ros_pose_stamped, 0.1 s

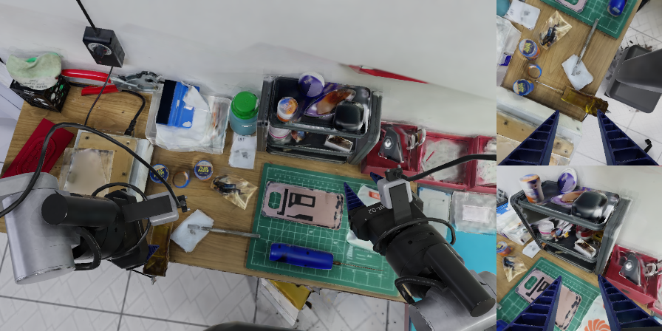R 392 -166 151, 74 42 -52, 48 -87 -2, 51. L 256 190 146, 15 -32 -94, -91 -41 -1, 53. Camera 168 9 961, 27 3 -96, 13 -99 0
right_pose: {position: {x: 0.3919, y: -0.1657, z: 0.1507}, orientation: {x: -0.845, y: -0.213, z: -0.473, w: 0.131}}
right_gripper: {position: 0.0510}
left_pose: {position: {x: 0.2564, y: 0.1903, z: 0.1463}, orientation: {x: 0.825, y: -0.535, z: 0.153, w: 0.094}}
left_gripper: {position: 0.0525}

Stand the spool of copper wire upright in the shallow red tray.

right_pose: {position: {x: 0.3965, y: -0.1539, z: 0.1463}, orientation: {x: -0.835, y: -0.218, z: -0.485, w: 0.139}}
right_gripper: {position: 0.0397}
left_pose: {position: {x: 0.2578, y: 0.2041, z: 0.1492}, orientation: {x: 0.831, y: -0.524, z: 0.160, w: 0.093}}
left_gripper: {position: 0.0533}
